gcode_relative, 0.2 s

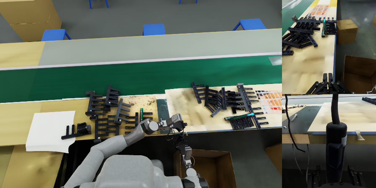R 310 -344 -74, 96 9 -27, 8 -100 -4, 63. L 360 -351 161, 11 -93 -36, -99 -11 0, 2. Camera 35 -49 1203, 48 -1 -87, -6 -100 -2

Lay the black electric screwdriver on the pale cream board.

T1 G91 G1 X5.4 Y0.4 Z-0.9 A0.0 B0.0 C0.0 S62.7
T2 G91 G1 X0.0 Y0.0 Z0.0 A0.0 B0.0 C0.0 S0.0
